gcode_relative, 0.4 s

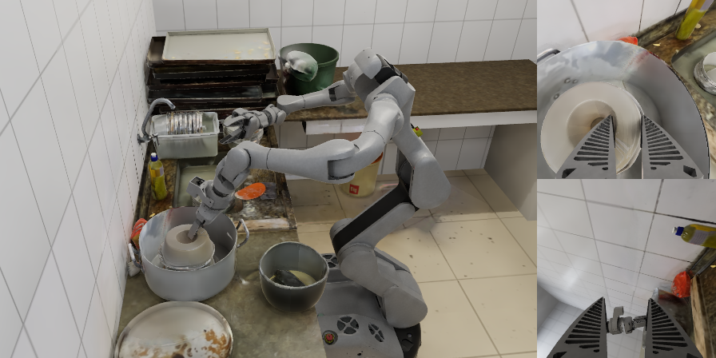R 521 -173 281, 66 74 16, 28 -4 -96, 69. L 635 250 149, 39 -27 -88, -57 -82 1, 45. Camera 517 1574 1254, -8 -82 -56, -100 10 0

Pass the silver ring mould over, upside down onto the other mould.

T1 G91 G1 X0.0 Y0.0 Z0.0 A0.0 B0.0 C0.0 S69.9
T2 G91 G1 X-0.5 Y-0.5 Z-26.2 A0.0 B0.0 C0.0 S20.4
